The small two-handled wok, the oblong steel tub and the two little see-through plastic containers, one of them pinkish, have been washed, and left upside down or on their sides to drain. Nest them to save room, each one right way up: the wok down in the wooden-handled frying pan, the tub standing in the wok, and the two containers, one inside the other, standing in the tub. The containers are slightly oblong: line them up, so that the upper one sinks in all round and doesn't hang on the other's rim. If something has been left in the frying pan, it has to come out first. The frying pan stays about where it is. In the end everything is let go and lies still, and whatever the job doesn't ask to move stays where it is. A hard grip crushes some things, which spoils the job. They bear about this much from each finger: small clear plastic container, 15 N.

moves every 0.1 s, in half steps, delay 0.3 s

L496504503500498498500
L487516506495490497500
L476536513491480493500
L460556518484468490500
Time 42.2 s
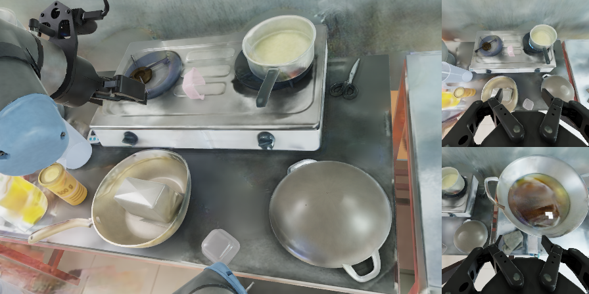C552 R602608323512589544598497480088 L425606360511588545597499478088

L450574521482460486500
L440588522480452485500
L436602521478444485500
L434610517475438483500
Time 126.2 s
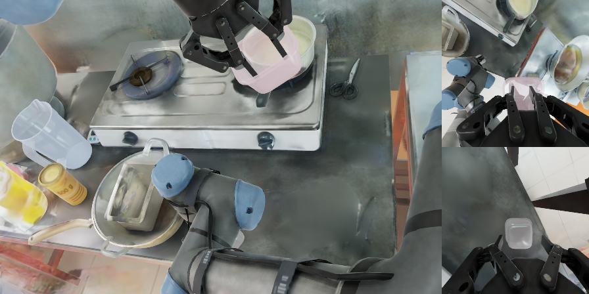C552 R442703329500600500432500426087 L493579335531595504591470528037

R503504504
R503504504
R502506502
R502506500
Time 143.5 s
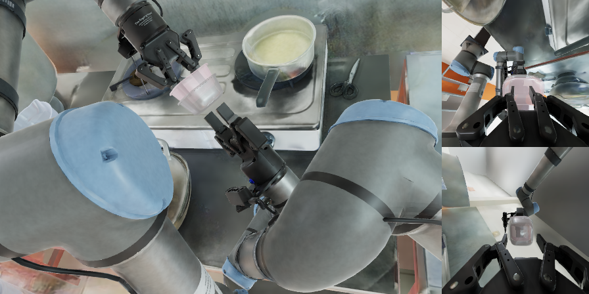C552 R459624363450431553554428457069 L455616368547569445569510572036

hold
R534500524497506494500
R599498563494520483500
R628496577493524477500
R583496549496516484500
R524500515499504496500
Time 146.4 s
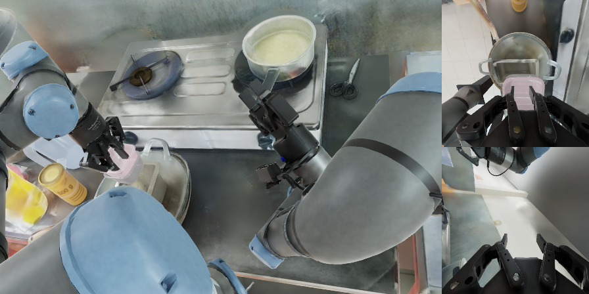C552 R476623374450439561541421454069 L395656360505600492526506596036

L500502498
hold
hold
L500504498
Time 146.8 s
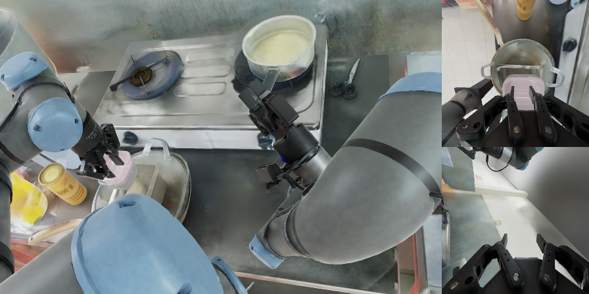C552 R476623374450439561541421454069 L391658358501600495522505597036

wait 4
L500524500
L501564496503500504500
L501580494505500505500
L501550494
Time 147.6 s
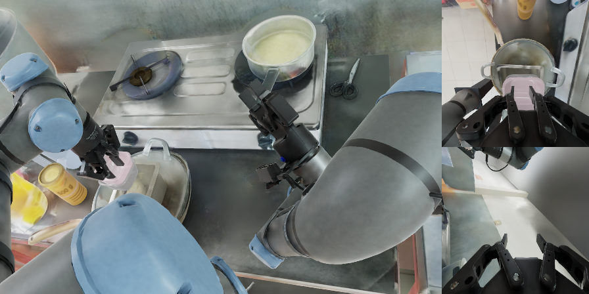C552 R476623374450439561541421454069 L391658358501600494522505597036

L500514498
hold
hold
hold
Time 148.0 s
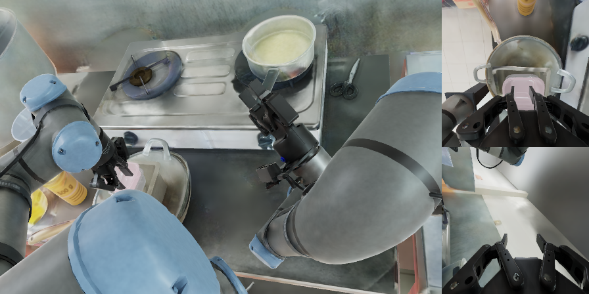C552 R476623374450439561541421454069 L391669357499600497522504597036

L500522500
L501564496505500503500
L501580494505500505500
L501552494
L500514498
hold
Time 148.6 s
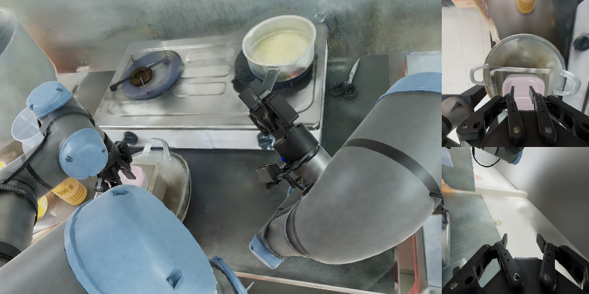C552 R476623374450439561541421454069 L391675357498600498522502597036

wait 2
L500516500
L500542500
L500552500
L500534500
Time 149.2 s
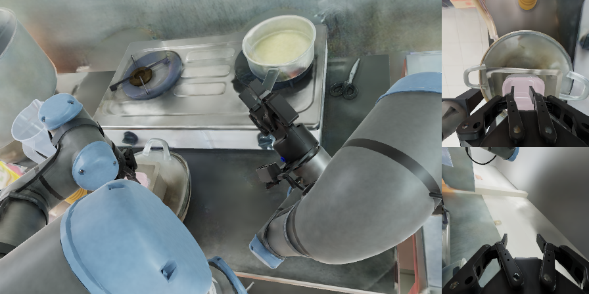C552 R476623374450439561541421454069 L391680356496600499522502597036

L500510500
hold
hold
hold
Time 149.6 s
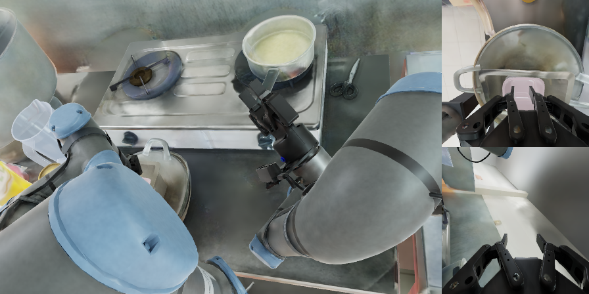C552 R476623374450439561541421454069 L391686356496600499522502597036

L500514500
L498540500
L498552500
L500534500
L500510500
hold
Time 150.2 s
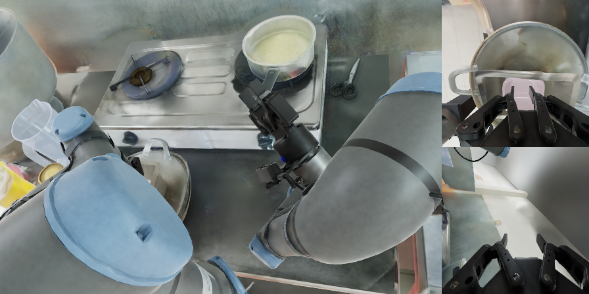C552 R476623374450439561541421454069 L391690356496600499522502597036

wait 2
L500500500500500500494
L500500500500500500494
L500500500500500500495
hold
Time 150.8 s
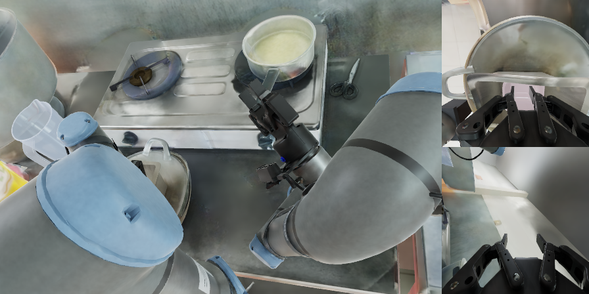C552 R476623374450439561541421454069 L391693356496600499522502597036

hold
hold
hold
hold
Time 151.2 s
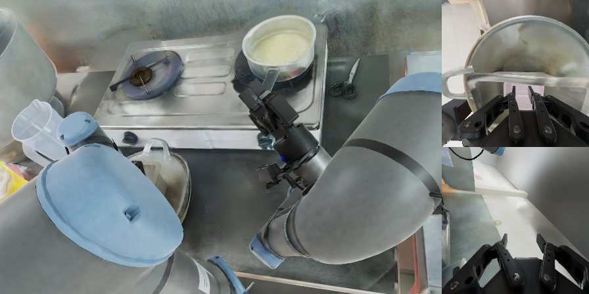C552 R476623374450439561541421454069 L391693356496600499522502597031

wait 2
L498486502
L497450508
L496400515
L500360514
L506346503
L511360494
L511402490
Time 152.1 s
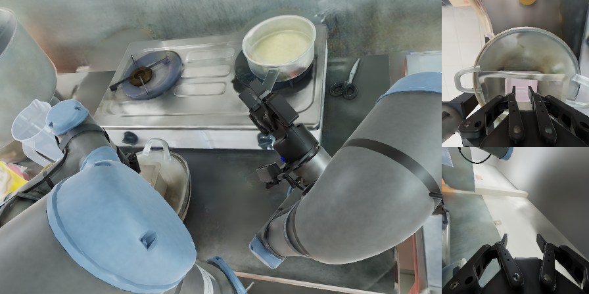C552 R476623374450439561541421454069 L391682358497600498522502597031

L505454495
L502488498
hold
hold
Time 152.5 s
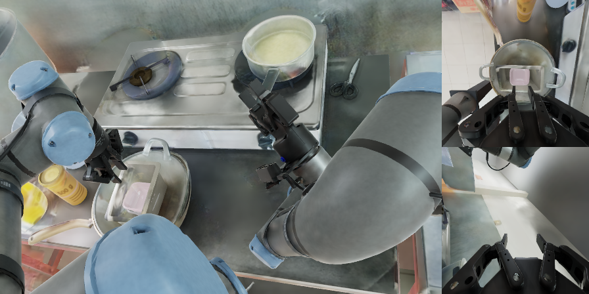C552 R476623374450439561541421454069 L392659357497600499522502597031

hold
R500500500500500500518 L500500500500500500540
R500500500500500500518 L500500500500500500540
R500500500500500500517 L500500500500500500540
L500500500500500500540
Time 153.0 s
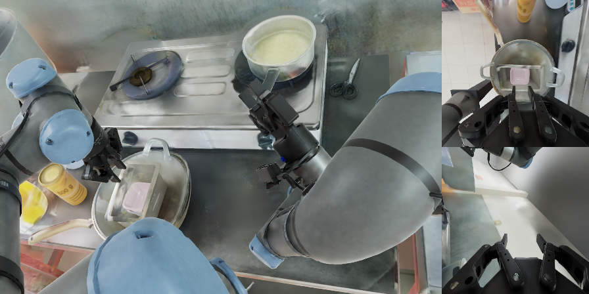C552 R476623374450439561541421454070 L393659357497600499522502597031

L500500500500500500529
L500500500500500500515
hold
hold
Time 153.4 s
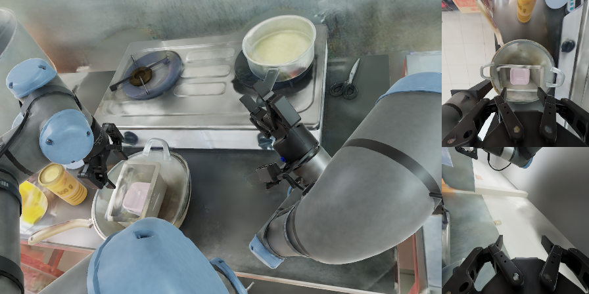C552 R476623374450439561541421454087 L393659357497600499522502597078

hold
hold
hold
hold
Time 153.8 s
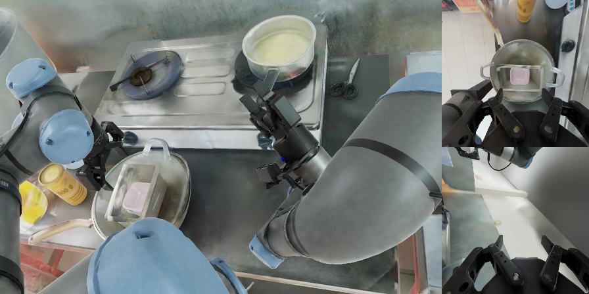C552 R476623374450439561541421454087 L393659357497600499522502597088

hold
hold
hold
hold
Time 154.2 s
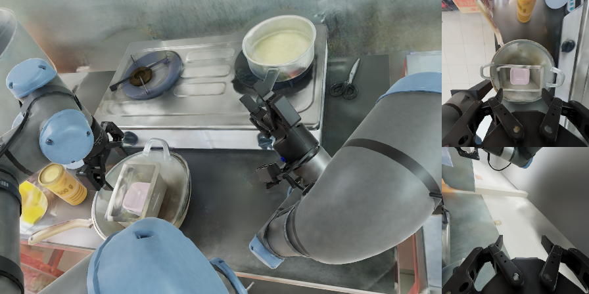C552 R476623374450439561541421454087 L393659357497600499522502597088

hold
hold
hold
hold
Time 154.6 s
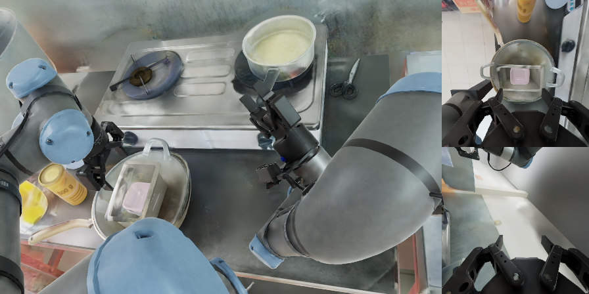C552 R476623374450439561541421454087 L393659357497600499522502597088

hold
hold
hold
hold
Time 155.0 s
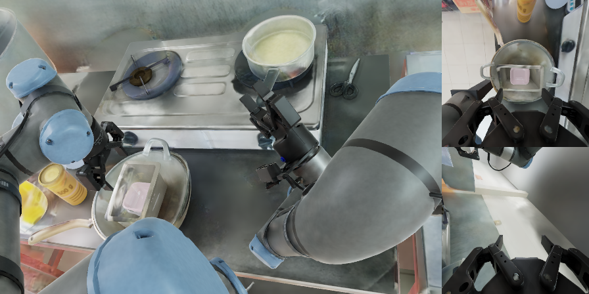C552 R476623374450439561541421454087 L393659357497600499522502597088

done
